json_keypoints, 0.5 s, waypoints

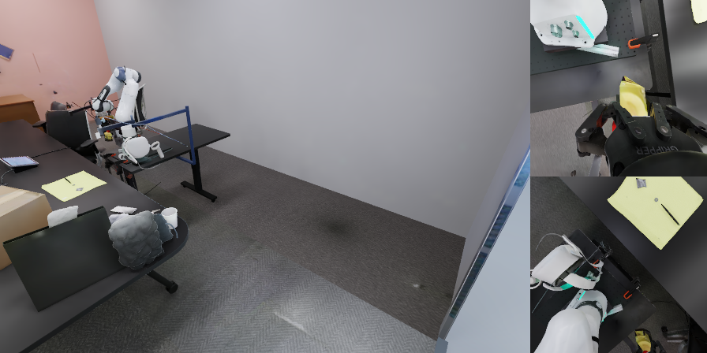R 87 -264 144, 5 24 -97, 99 -17 1, 54. Camera 995 2443 1024, -67 -57 -47, -65 76 0
{"arm": {"points": [82.0, -291.9, 260.6, 50.9, -257.4, 143.9, 124.1, -269.9, 144.3]}}

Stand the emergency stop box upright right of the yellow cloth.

{"arm": {"points": [312.5, -273.8, 252.5, 284.4, -258.9, 135.6, 314.9, -244.7, 135.0]}}
